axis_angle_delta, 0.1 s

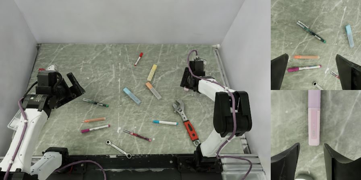R 404 -306 54, 63 -16 -76, -29 -96 -4, 45. L 264 257 184, 68 -13 -72, 28 -86 42, 89. Camera -180 15 950, 52 -3 -85, -2 -100 3

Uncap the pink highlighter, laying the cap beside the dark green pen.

right position: 2.2 -0.9 0.7; rotation: -0.66 -0.74 -0.12 3.9; gripper: 4.4
